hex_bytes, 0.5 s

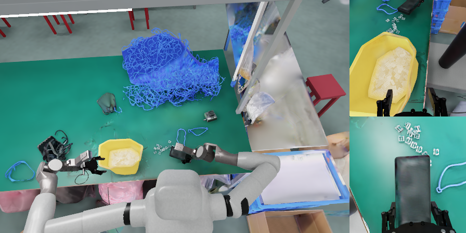R 60 1285 438, -41 88 25, 35 -11 93, 66. L -419 1158 339, 71 67 21, 29 0 -96, 70. Camera 1359, 0 87 50, 100 0 0

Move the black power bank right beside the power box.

54CA316E96D87C7A17A40800800800800800800000
